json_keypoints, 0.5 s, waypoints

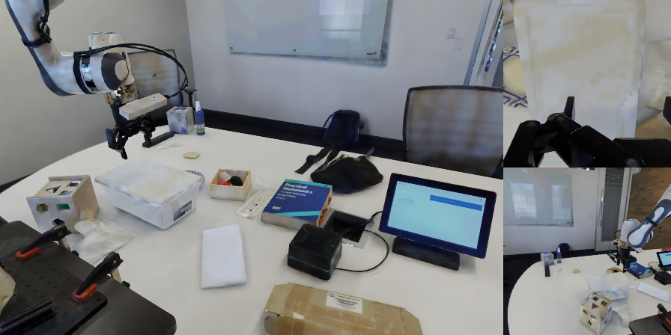R 511 146 252, 8 0 -100, -99 7 -8, 88. Camera -61 -625 642, 76 47 -45, 52 -86 -3
{"arm": {"points": [501.5, 147.0, 371.3, 564.8, 142.9, 256.0, 457.6, 149.9, 247.3]}}

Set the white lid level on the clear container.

{"arm": {"points": [518.1, 122.7, 445.2, 571.6, 120.2, 325.1, 464.1, 124.4, 325.3]}}
